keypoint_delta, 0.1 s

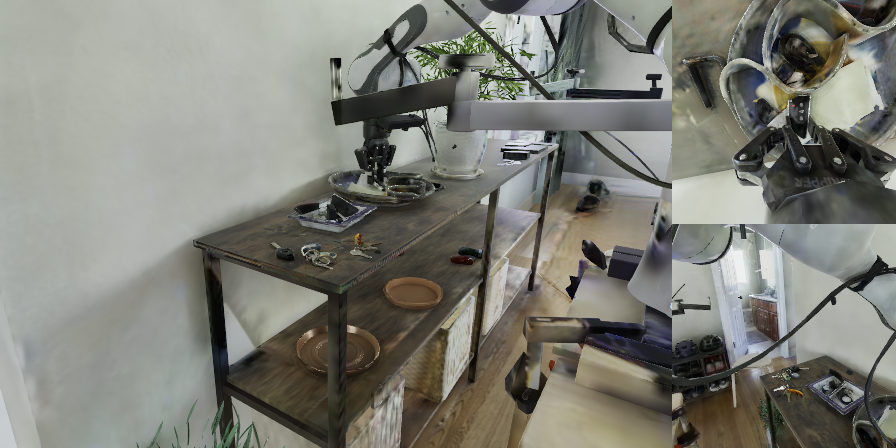R 110 283 1221, 1 100 -1, -77 0 -64, 33. Camera 322, 0 32 95, 100 0 0

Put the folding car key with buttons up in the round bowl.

R501499504472501480522501522
